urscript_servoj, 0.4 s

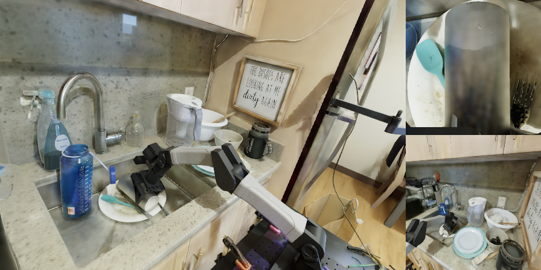R joints 9 165 141 -40 -13 12, 575 138 -117, 39 29 -87, 7 -96 -28, 69. Camera 25 521 502, 58 -71 -40, -71 -68 17
servoj([0.1564, 2.8824, 2.4631, -0.6955, -0.2236, 0.2008])
rq_move(19)

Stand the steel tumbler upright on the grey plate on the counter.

servoj([0.1632, 2.5343, 2.0850, -0.5456, -0.1406, 0.2152])
rq_move(158)
